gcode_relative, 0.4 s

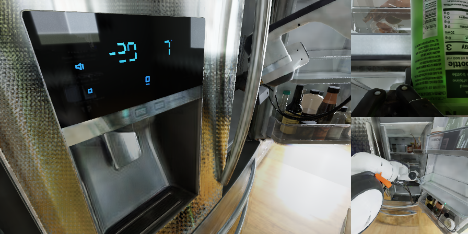R 696 -118 236, 80 12 -58, -13 99 2, 59. Camera 265 552 498, 66 -62 -43, -69 -72 -3

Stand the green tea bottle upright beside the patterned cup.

G91 G1 X24.3 Y-7.0 Z-37.7 A-0.3 B-0.4 C-0.5 S19.1
